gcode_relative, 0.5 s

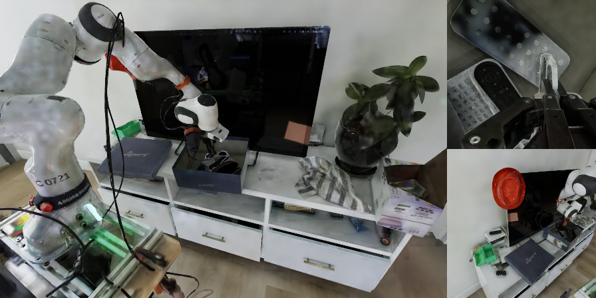R 562 -116 278, 24 19 -95, 68 67 31, 5. Camera -174 -631 906, 71 42 -56, 48 -88 -5

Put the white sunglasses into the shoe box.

G91 G1 X0.2 Y0.5 Z0.2 A0.0 B0.0 C0.0 S0.2
